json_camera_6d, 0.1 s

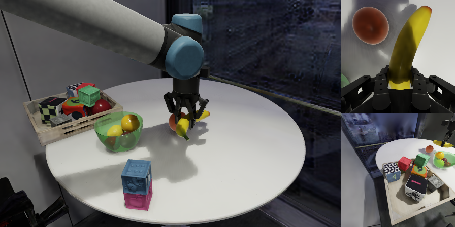R 44 25 713, 1 88 48, 90 20 -39, 33. Camera 461, -1 -88 -48
{"arm": {"position": [0.044, 0.025, 0.713], "rotation": [0.439, -0.431, 0.788, 0.898, 0.201, -0.390], "gripper": 0.033}}

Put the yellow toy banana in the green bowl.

{"arm": {"position": [0.041, 0.023, 0.712], "rotation": [0.427, -0.434, 0.793, 0.904, 0.193, -0.381], "gripper": 0.000}}
